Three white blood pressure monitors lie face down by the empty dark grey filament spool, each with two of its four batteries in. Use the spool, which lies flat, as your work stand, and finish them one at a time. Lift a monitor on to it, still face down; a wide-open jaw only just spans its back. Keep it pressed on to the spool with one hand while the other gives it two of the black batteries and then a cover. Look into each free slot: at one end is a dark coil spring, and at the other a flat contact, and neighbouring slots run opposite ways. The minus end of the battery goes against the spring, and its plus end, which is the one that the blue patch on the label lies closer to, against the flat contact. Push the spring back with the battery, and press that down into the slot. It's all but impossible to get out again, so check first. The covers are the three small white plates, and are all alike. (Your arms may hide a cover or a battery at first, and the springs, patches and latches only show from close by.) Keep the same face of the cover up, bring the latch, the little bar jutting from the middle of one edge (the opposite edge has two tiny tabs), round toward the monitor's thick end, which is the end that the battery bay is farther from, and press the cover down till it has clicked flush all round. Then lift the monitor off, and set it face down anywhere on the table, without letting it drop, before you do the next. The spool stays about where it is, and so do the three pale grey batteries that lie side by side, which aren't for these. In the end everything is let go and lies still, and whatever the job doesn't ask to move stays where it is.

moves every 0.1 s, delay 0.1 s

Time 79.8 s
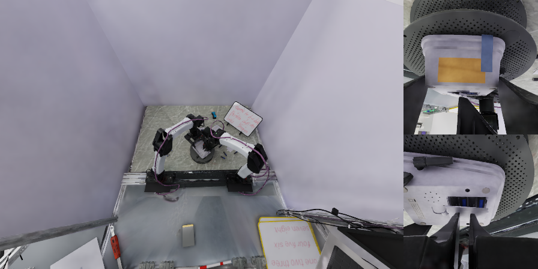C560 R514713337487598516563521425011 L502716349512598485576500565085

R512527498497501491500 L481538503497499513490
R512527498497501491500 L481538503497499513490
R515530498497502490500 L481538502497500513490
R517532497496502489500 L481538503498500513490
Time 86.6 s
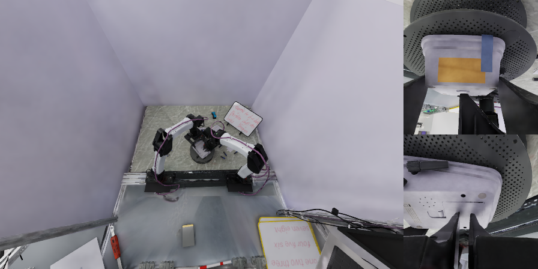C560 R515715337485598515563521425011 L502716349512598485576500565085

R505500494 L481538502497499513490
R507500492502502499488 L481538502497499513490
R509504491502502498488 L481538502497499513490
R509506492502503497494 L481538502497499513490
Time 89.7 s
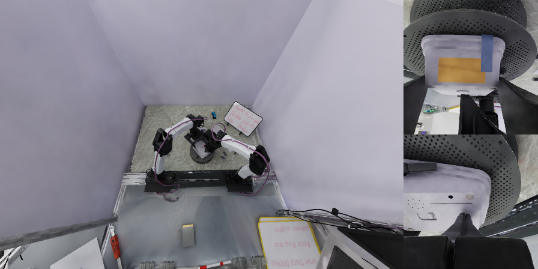C560 R517716334487598517562521424000 L502716349512598485576500565085

R503522513504504496500 L481538503498499513490
R504522513504504495500 L481538503498499513490
R506526512503504494500 L481539502497499513490
R508528511503504492500 L481538502497499513490
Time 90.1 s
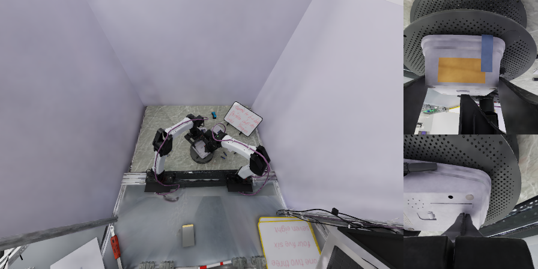C560 R517716334487598518562522424000 L502716349512598485576500565085

R510529511503504492500 L481538502497499513490
R512531511502504491500 L481538502497499513490
R514534511502504490500 L481538502497499513490
R515536510502504488500 L481539502497499513490
R516538509502504487500 L481538502497499513490
R515537510502504488500 L481538502497499513490
R516537510502504488500 L481538502497499513490
R516537510502504488500 L481539503497499513490
R515537510502504488500 L481538503498499513490
R515537510502504488500 L481538503498499513490
R515537510502504488500 L481538502497499513490
R515537510502504488500 L481538502497499513490
R515537510502504488500 L481538502497499513490
R515537510502504488500 L481539502497499513490
R506526516509505495500 L483538499496500512490
R497516523517506502500 L485537495495500512490
R497515522519507503500 L487536492494501511490
R498515523519507502500 L489536489493501510490
R499516522517507500500 L489535489492501510490
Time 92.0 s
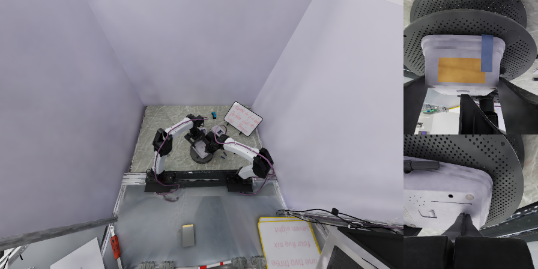C560 R517716334482595526559532426000 L502716349512598485576500565085

R499516521516507500500 L489535489492501510490
R507526517511507494500 L490535487491501510490
R516537513506507489500 L491534485491501509490
R524547508501507484500 L492534484490501509490
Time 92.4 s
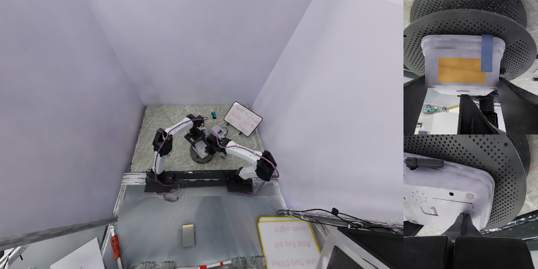C560 R517716334480592533558538428000 L502716349512598485576500565085

R532557504499507479500 L492534483490501509490
R531555504499507480500 L492534483490501509490
R531554505499506480500 L492534483490501509490
R531554505499507480500 L492534483490501509490
R530554504499506480500 L492534483490501509490
R530554504499506480500 L492534483490501509490
R530554504499506480500 L492534483490501509490
R530554504499506480500 L492534483490501509490
R530554504499506480500 L492534483490501509490
R530554504499506480500 L492534483490501509490
R530554504499506480500 L492534483490501509490
R530554504499506480500 L492534483490501509490
R530554504499506480500 L492534483490501509490
R531554504499506480500 L492534483490501509490
R531554504499506480500 L492534483490501509490
R500500500500500500500 L492534483490501509490
L492534483490501509490
R501501500 L492534483490501509490
R503505499 L492534483490501509490
R504504499 L492534483490501509490
R504504499 L492534483490501509490
R504503499 L492534483490501509490
R505502499 L492534483490501509490
R505502499 L492534483490501509490
R505498498 L487536493493500511490
R504495497 L482538501496499512490
R504493497 L480539505498499513490
R504489497 L481538505498499513490
R503485497 L481538503498499513490
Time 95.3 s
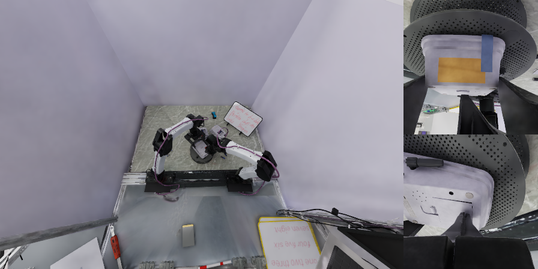C560 R517716334481592533558538428000 L502716349512598485576500565085

R504485501496500497500 L481538503498499513490
R504485505494500497500 L481538503498499513490
R505489506493499497500 L481538502497499513490
R508493505490498497500 L481538502497499513490
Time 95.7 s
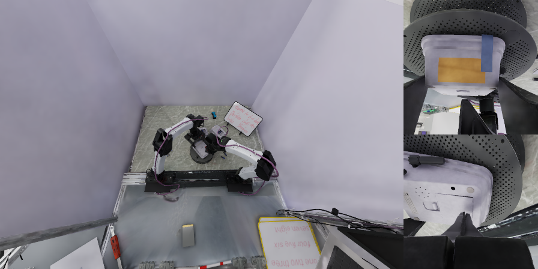C560 R517713335484594530559534427000 L502716349512598485576500565085

R508494502489497497500 L481538502497499513490
R507492502489496498500 L481538502497499513490
R504493499491496499500 L481538502498499513490
R502495497493497500500 L481538502497499513490
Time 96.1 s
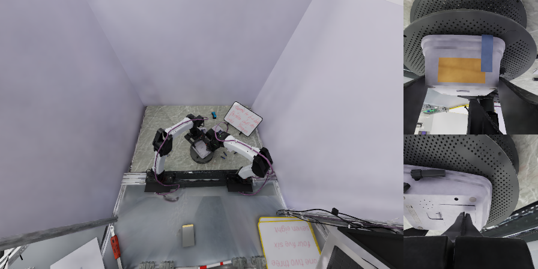C560 R520713337488597523560526424000 L502716349512598485576500565085

R501495495495497500500 L481538503497499513490
R500495496496498501500 L481538502497499513490
R499493498497498501500 L481538502497499513490
R498492499498498502500 L481538503498499513490
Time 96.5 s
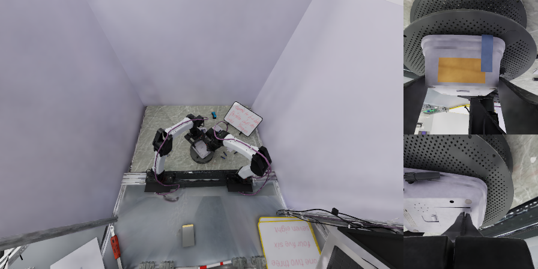C560 R520714336489598519561522424000 L502716349512598485576500565085

R498492500 L481538503498499513490
R499492500 L481538503498499513490
R499493500 L481538502497499513490
R500495499 L481538502497499513490
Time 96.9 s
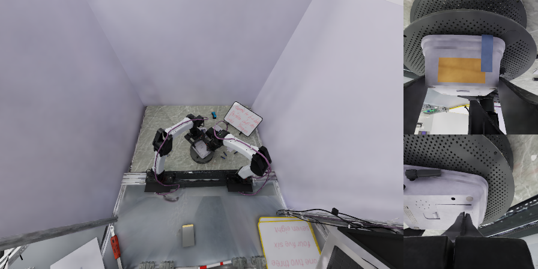C560 R520713337488598518562522424000 L502716349512598485576500565085

R500498498 L481538502497499513490
L481538502497499513490
L481538502497499513490
L481538502497499513490
